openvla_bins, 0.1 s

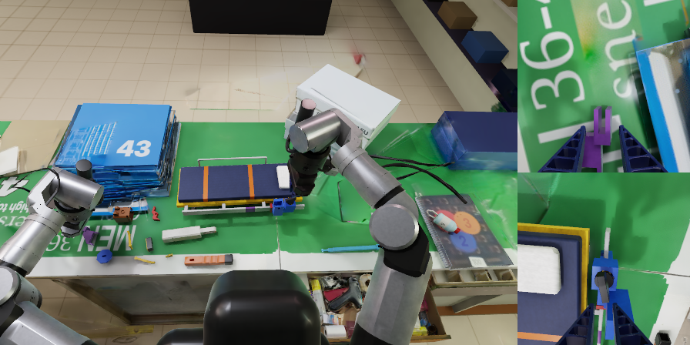R 103 62 903, -5 54 84, 17 83 -53, 19. L -561 172 948, -43 46 78, 18 -80 57, 32. Camera 922, 4 -59 -81

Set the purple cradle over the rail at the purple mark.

128 128 128 128 128 128 48 127 128 129 128 128 128 76
